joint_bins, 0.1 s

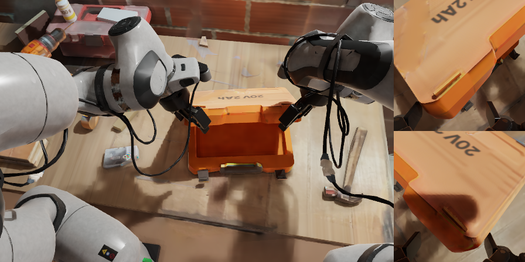R joints 9 -15 4 -150 24 132 -52, 389 -133 183, -6 28 -96, 73 -64 -23, 89. L joints -20 -26 5 -160 -22 137 32, 350 126 186, 1 -30 -95, -53 -81 26, 90. Camera -107 -6 915, 51 14 -85, 15 -99 -8

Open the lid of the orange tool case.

127 130 128 134 127 126 129 255 128 131 130 133 129 126 129 254
